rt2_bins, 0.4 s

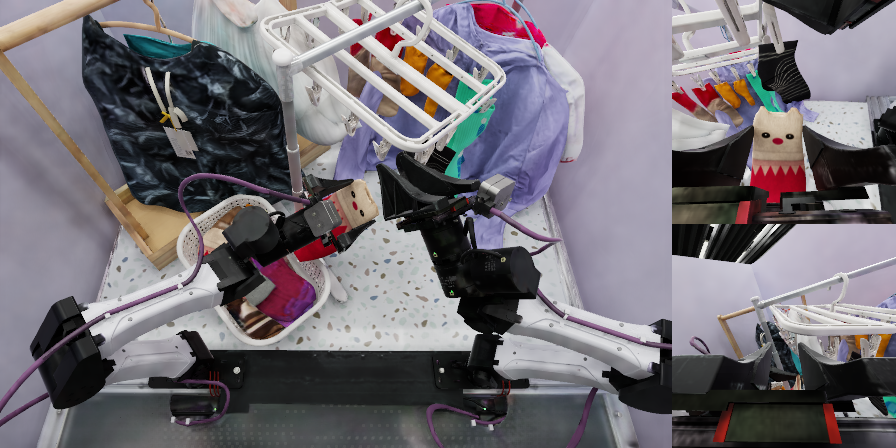R 201 -78 471, 77 38 52, 57 -77 -29, 41. L 230 -29 327, 45 -88 16, -82 -48 -31, 77. Camera -165 16 957, 49 -1 -87, 0 -100 1

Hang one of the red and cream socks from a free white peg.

0 128 128 128 128 128 128 132 130 122 126 133 119 127 61
